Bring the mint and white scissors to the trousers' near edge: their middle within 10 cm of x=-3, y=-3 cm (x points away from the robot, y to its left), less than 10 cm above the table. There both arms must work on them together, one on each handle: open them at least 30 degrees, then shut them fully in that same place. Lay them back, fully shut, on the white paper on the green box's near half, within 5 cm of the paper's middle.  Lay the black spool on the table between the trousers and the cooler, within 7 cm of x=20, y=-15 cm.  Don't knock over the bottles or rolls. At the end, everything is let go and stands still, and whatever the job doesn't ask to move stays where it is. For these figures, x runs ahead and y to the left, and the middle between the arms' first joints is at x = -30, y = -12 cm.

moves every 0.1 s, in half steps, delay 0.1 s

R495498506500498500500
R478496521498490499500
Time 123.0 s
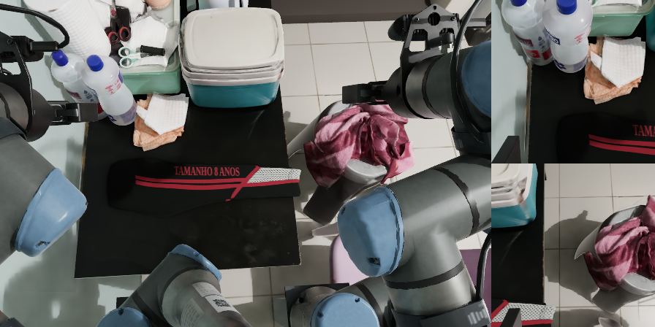C571 R562639333495588546600501508087 L432639322495588547600502506088

R453492547495480496500
R424490572493468492500
R401494595492458491500
R377502612492450491500
R354514624491444493500
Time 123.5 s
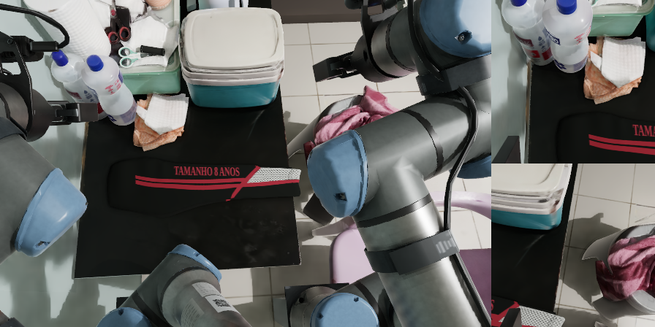C571 R548638347490591541596497529087 L432639322495588547600502506088

R334530634491438493500
R319548637491434493500
R307568635492432494500
R299586626494432495500
R301604615495434496500
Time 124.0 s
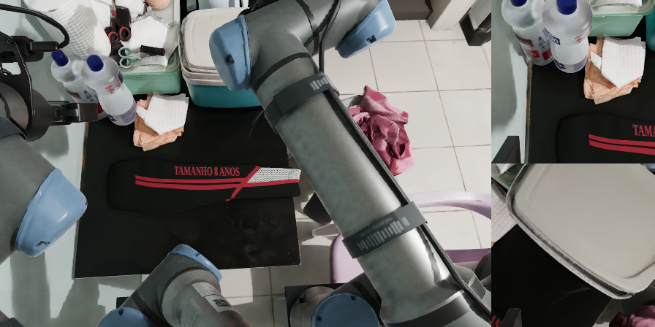C571 R508648377479594526569496572087 L432639322495588547600502506088

R305618600494436498500
R316624583496440499500
R332624566496446499500
R354618548497452500500
R380604535496460502500
